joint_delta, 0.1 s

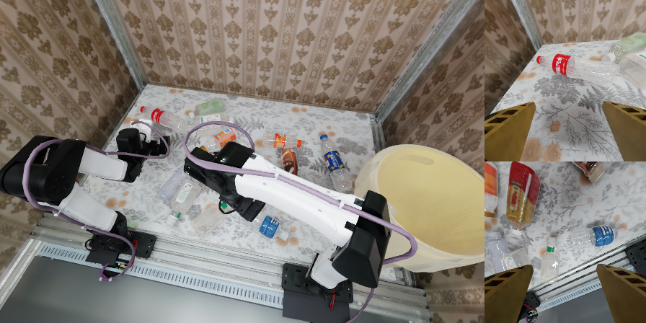R joints 67 93 87 -81 15 98, 149 -46 178, 26 -7 -96, -49 -87 -7, 90. L joints -1 90 21 45 -8 3, 377 348 73, 88 19 -43, 17 -98 -10, 94. Camera -92 -100 751, 53 10 -84, 19 -98 0

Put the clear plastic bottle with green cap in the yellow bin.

R522582540517468544501
